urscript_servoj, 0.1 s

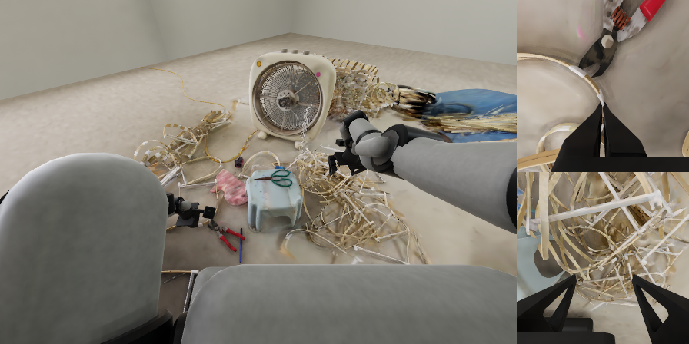R joints -49 -5 28 -29 -48 68 -38, 592 -285 187, 8 0 -100, 3 -100 0, 89. L joints -20 48 -41 -73 -27 2 -54, 444 328 22, -1 -10 -99, -100 2 1, 1. Torso joints 11. Base. Camera 65 60 733, 70 0 -72, 0 -100 0
servoj([-0.8616, -0.0904, 0.4837, -0.5042, -0.8408, 1.1887, -0.6685]) # right
rq_move(3) # right
servoj([-0.3420, 0.8335, -0.7151, -1.2662, -0.4656, 0.0423, -0.9364]) # left
rq_move(251) # left
set_torso([0.011])
set_base([0.000, 0.000, 0.0000])

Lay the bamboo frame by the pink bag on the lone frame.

servoj([-0.3587, 0.8904, -0.7626, -1.3747, -0.4069, 0.0906, -0.9453]) # left
rq_move(255) # left
set_base([0.000, 0.000, 0.0004])
